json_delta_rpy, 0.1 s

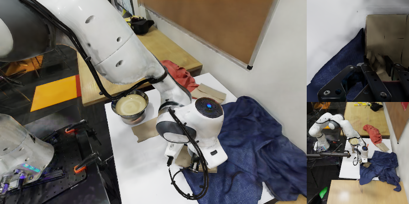R 532 -338 46, -1 0 -100, 80 61 -1, 33. Camera 299 -502 683, 32 63 -71, 85 -52 -9

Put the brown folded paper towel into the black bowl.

{"arm": {"position": {"x": -0.2, "y": 0.2, "z": 4.8}, "grip": 0.00}}
